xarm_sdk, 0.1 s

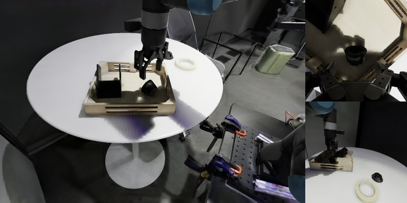R 533 32 105, 0 0 -100, -21 -98 0, 76. Camera 322 431 388, 32 -65 -69, -87 -49 7
arm.set_servo_cartesian([532.6, 31.8, 105.0, -180.0, 0.1, -11.9])
arm.set_gripper_position(762)

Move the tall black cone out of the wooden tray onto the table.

arm.set_servo_cartesian([532.6, 32.0, 76.0, -180.0, 0.1, -11.8])
arm.set_gripper_position(764)
